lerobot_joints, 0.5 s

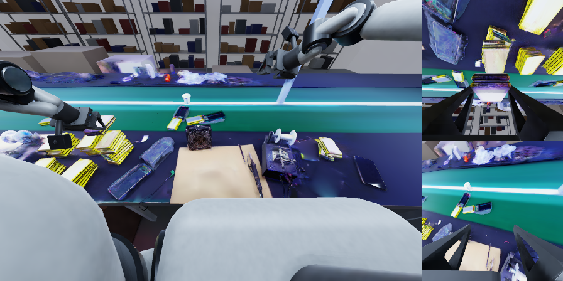R joints -100 53 -82 -85 122 33 7, 596 -176 335, 70 33 -63, 23 -94 -24, 85. L joints -81 84 -77 -81 -95 -51 13, 420 507 198, 41 4 -91, -9 100 1, 60. Torso joints 520. Base. Camera 65 61 494, 70 -1 -72, -1 -100 0
{"right_j1.pos": -99.7, "right_j2.pos": 53.4, "right_j3.pos": -81.5, "right_j4.pos": -84.6, "right_j5.pos": 121.8, "right_j6.pos": 32.7, "right_j7.pos": 7.3, "right_grip.pos": 94, "left_j1.pos": -81.0, "left_j2.pos": 84.4, "left_j3.pos": -76.9, "left_j4.pos": -81.4, "left_j5.pos": -94.9, "left_j6.pos": -51.3, "left_j7.pos": 13.3, "left_grip.pos": 67, "t1.pos": 520.0, "forward.pos": 0.0, "left.pos": 0.0, "turn_left.pos": 0.0}

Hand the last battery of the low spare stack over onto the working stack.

{"right_j1.pos": -99.7, "right_j2.pos": 53.4, "right_j3.pos": -81.5, "right_j4.pos": -84.6, "right_j5.pos": 121.8, "right_j6.pos": 32.7, "right_j7.pos": 7.3, "right_grip.pos": 95, "left_j1.pos": -77.6, "left_j2.pos": 84.4, "left_j3.pos": -78.1, "left_j4.pos": -81.1, "left_j5.pos": -95.0, "left_j6.pos": -45.4, "left_j7.pos": 14.3, "left_grip.pos": 21, "t1.pos": 520.0, "forward.pos": -0.1, "left.pos": 0.0, "turn_left.pos": 0.0}
